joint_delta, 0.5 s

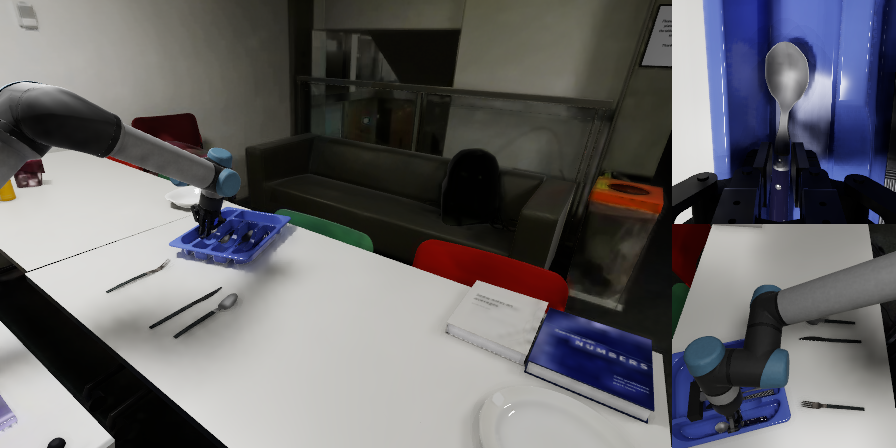R joints -180 -39 71 -116 -72 -18, 741 207 32, -10 31 -95, 28 -90 -32, 13. Camera 10 -835 616, 75 51 -41, 57 -82 3

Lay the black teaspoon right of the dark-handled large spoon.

R503500504491481505500
